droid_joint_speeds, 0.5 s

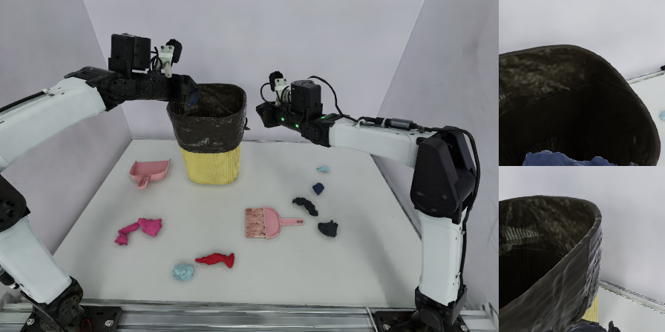R joints 36 115 99 5 2 7, 506 -35 308, 81 55 -21, 54 -84 -12, 29. L joints -24 95 99 -25 6 -6, 461 176 385, 81 -46 -36, -45 -88 13, 54. Camera -172 11 655, 76 -1 -65, 1 -100 2

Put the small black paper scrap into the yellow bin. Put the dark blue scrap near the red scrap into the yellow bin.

[0.09, 0.35, 0.43, 0.12, -0.03, -0.09, 0.78, 0.06, 0.25, 0.29, 0.11, 0.04, 0.09, 0.50]
